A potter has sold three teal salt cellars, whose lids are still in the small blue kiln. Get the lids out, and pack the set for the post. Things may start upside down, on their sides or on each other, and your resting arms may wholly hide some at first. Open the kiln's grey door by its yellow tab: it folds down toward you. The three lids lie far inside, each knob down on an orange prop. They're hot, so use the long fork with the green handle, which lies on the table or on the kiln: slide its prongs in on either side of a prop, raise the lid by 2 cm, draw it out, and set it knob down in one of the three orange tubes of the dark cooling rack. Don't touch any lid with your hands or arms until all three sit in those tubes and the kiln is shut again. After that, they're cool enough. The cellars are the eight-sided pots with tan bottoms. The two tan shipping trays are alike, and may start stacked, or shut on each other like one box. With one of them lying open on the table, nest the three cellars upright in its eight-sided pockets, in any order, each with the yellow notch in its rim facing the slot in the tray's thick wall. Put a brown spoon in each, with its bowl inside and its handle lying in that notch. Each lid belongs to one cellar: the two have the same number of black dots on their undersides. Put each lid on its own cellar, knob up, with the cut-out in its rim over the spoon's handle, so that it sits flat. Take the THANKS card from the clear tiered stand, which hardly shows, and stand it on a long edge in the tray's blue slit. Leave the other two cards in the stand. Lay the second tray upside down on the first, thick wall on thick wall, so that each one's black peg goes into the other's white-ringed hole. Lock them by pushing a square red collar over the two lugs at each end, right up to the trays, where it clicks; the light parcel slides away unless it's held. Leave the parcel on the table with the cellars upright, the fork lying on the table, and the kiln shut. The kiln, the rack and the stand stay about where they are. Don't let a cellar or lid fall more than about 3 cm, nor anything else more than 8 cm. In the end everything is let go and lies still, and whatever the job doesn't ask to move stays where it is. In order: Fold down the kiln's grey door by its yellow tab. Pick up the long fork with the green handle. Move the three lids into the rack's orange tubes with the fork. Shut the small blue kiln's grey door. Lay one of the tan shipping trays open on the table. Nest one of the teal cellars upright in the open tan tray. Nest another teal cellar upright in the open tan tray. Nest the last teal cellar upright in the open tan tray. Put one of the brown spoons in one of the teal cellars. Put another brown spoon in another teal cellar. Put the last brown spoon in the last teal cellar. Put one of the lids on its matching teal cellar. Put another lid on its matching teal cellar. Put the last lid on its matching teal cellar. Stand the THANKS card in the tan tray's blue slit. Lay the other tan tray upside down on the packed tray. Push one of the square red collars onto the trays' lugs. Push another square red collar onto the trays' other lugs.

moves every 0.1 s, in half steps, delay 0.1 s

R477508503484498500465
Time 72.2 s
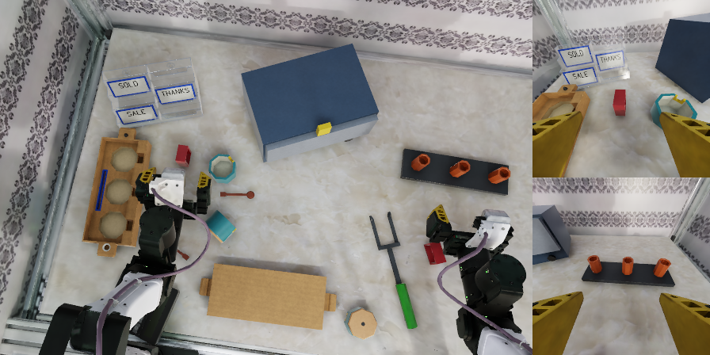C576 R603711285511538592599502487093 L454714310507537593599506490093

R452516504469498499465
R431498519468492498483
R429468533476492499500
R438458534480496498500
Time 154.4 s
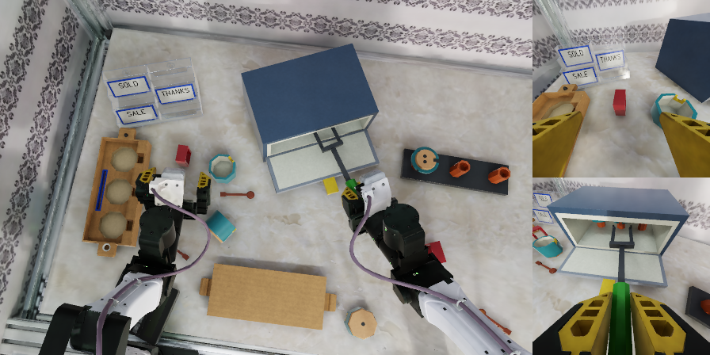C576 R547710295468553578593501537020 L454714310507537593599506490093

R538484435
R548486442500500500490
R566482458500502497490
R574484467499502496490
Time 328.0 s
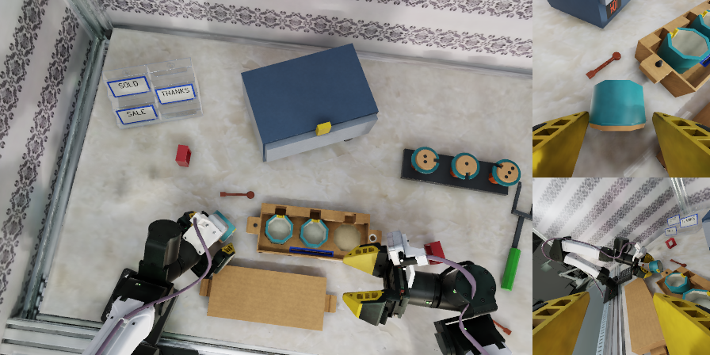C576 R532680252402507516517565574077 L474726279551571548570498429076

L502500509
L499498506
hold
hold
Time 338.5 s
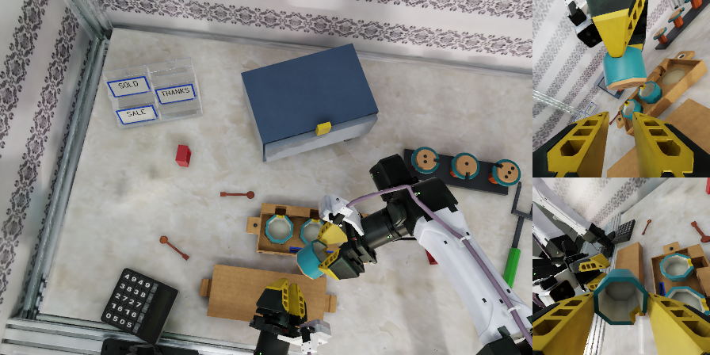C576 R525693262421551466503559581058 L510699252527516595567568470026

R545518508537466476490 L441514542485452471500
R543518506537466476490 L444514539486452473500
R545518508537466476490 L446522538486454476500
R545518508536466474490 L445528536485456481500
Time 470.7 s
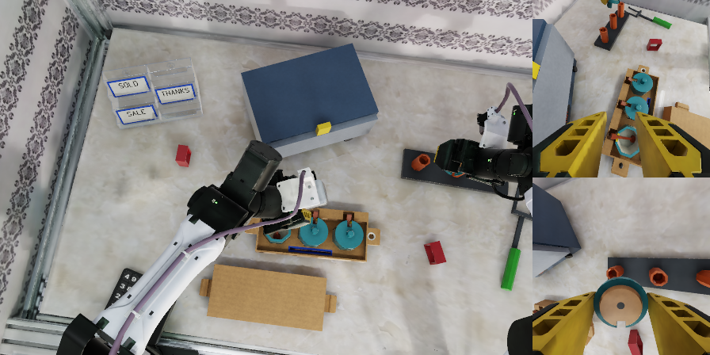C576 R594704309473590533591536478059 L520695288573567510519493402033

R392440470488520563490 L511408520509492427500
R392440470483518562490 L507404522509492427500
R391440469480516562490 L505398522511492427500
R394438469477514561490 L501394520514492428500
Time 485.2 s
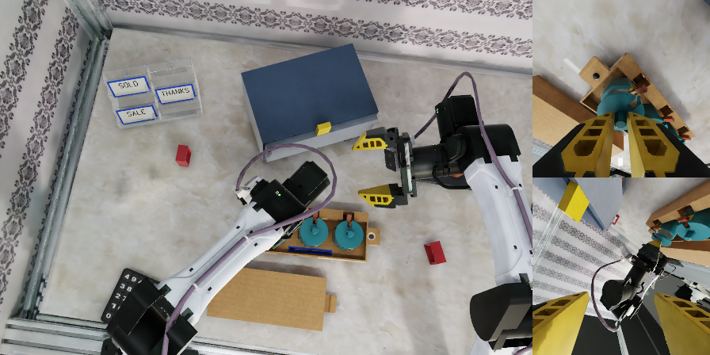C576 R541679298403525496516551415079 L507716278502600501576498564013

L500512503
L500512503498500501490
L500514503497500502490
L502518503
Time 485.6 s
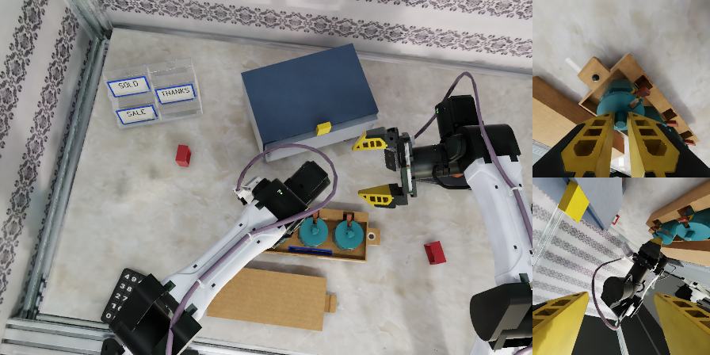C576 R541679298403525496516551415079 L506717278501600500576500565013

L501514502
L500508500
L501504502
L501504502
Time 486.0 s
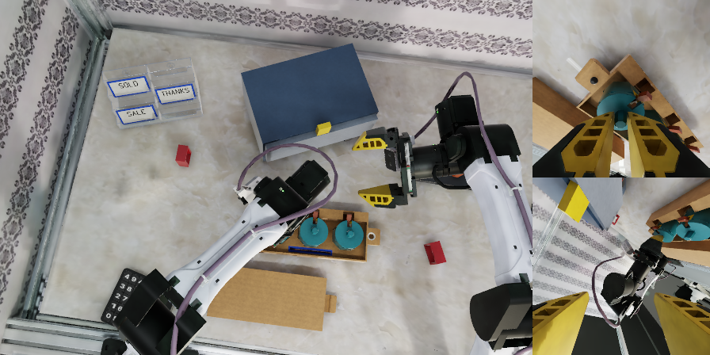C576 R541679298403525496516551415079 L506719278500600499576501564014

L501504502
L501504502
L501504502
L501504502
L501504502
L501504502
L501504502
L501504502
hold
L501504502501500502515
L503504500501500502515
L502502499500500500513
L502498499
hold
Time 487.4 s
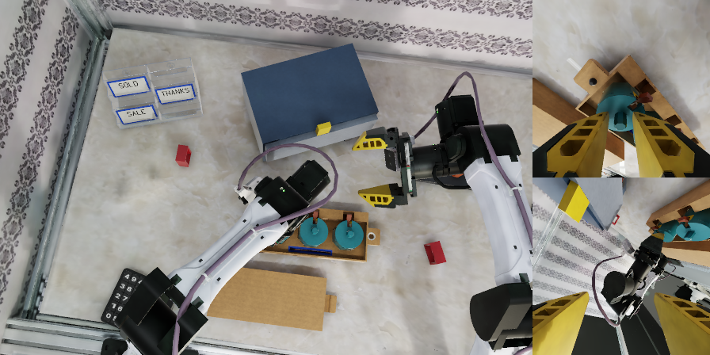C576 R541679298403525496516551415079 L506720279499600498576501564027

hold
R501502489515496496479 L500486500503500498500
R501504476531490491479 L500474500506500495500
R503502465546486487488 L495452497508504494500
R504494453556484487500 L488430494511508491500
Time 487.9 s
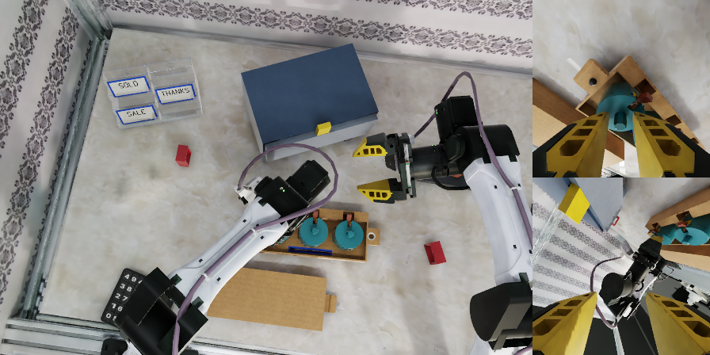C576 R541683297404528496520555419058 L506719279500600498577501564027

R506474452563482486500 L478406507513522494530
R504462453567482488500 L466390519513534497530
R500466462557484491500 L462400523510534503515
R501476459555484489500 L452424536511540507500
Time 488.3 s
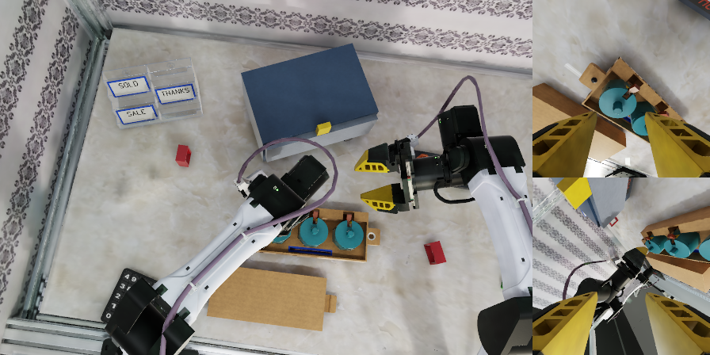C576 R542681292406534497528572436058 L506710282504600503583495555057

R501482456558482487500 L444444539511548514500
R500484452563480486500 L438456544511554517500
R499482450567478485500 L436462551512558521500
R497488451570478485500 L434474552510558523500
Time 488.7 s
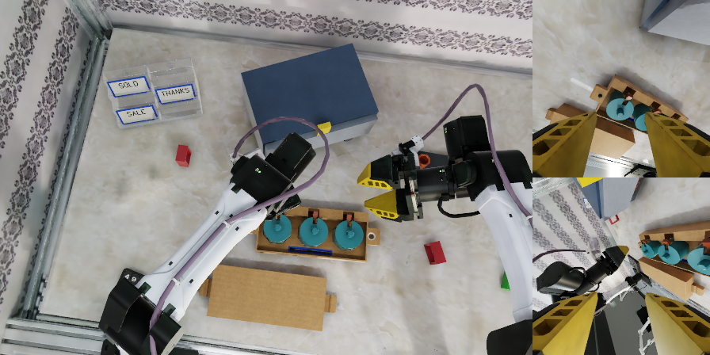C576 R543681287408539499536582455058 L500703290504600508593494535057

R498498453570478485500 L433484553508558527500
R500508454572478484500 L434490552507560528500
R499512457572478484500 L435488554508560527500
R498512458573478486500 L438484557510560525500
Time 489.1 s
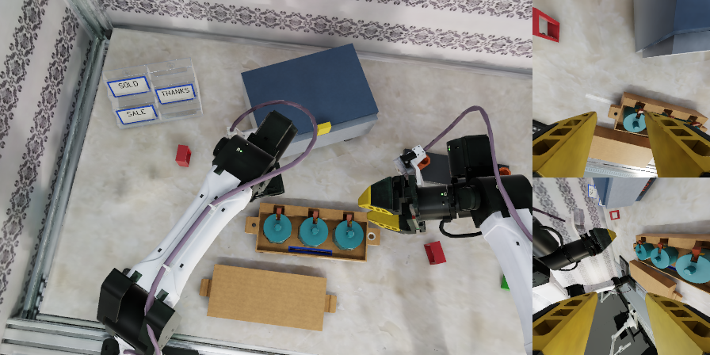C576 R544684279411545501544588481058 L492703299499599511600500509057

R499510460574478484500 L439482558510560525500
R500508462574478484500 L442482562510558525500
R499508463573478486500 L440484560509558524500
R500510464572478484500 L441484557509558524500
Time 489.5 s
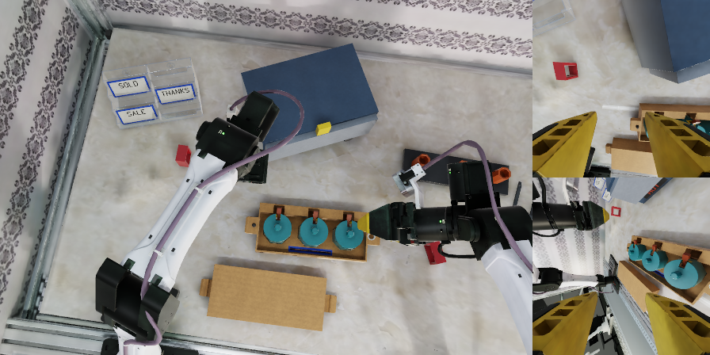C576 R544687273413549507550586509058 L485702309495599516598507482057

R500512464572478484500 L439484558510560525500
R501512463572478484500 L444482562511560524500
R501512463572480484500 L447482565511560524500
R500512464572480484500 L449480568513558523500
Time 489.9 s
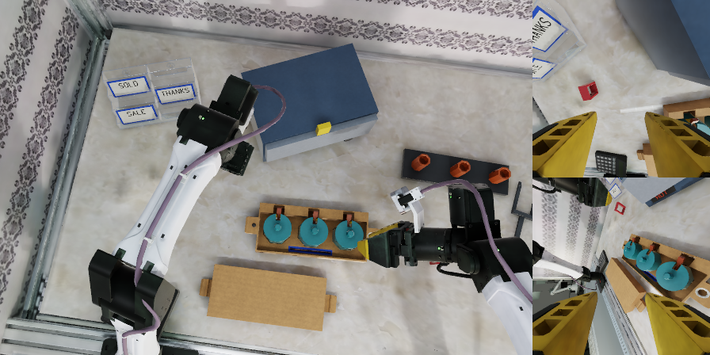C576 R545691266416552512553577535058 L477701316492598519589515457057

R500512467572480484500 L449480571515558522500
R501512469573478486500 L449480571513558520500
R501512469573478486500 L452480571513558520500
R501514469573480486500 L453480573513558520500
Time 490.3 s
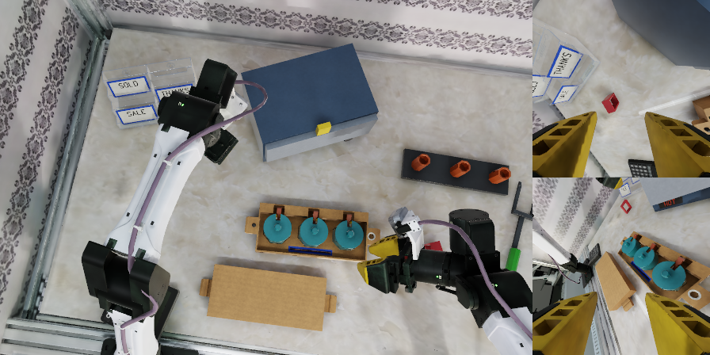C576 R545695259417553519553562558058 L469700326492597524573522435057

R499514470573480486500 L453480570513560520500
R500520474574480484500 L455480569515560519500
R500524477576480486500 L455480569515560519500
R501532476577480485500 L459480571514560517500
